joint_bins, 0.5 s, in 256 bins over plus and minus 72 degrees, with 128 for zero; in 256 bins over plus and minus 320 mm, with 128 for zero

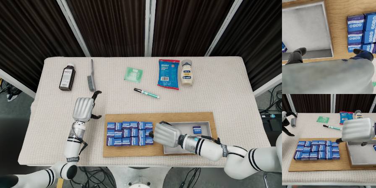R joints 64 -74 -15 -99 -89 49 -45, 343 -108 95, 24 -9 -97, 14 99 -6, 95, tips -6 73 140, -13 157 139, -19 78 87, -34 80 74, -52 78 70. L joints -30 -105 -13 -66 72 71 21, 480 196 90, 41 -56 -72, 85 -4 52, 105, tips 9 67 142, 20 161 140, 24 79 86, 38 78 74, 53 77 64. Camera 198 -2 873, 40 0 -92, 1 -100 0

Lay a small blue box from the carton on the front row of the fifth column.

128 133 127 127 126 128 131 252 128 127 128 128 129 128 128 128 128 128 128 128 128 128 128 128 128 128 128 128 128 128 255 128 128 128 128 128 128 128 128 128 128 128 128 128 128 128
